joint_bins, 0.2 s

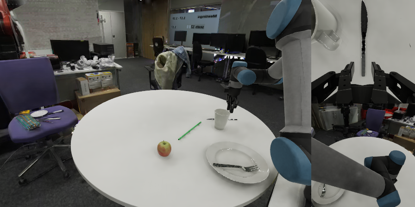R joints -233 -56 98 -132 -90 -95, 482 -422 81, 0 0 -100, 67 -74 0, 34. Camera 174 611 562, 62 -66 -42, -73 -69 0

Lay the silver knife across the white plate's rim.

128 134 129 121 128 128 102
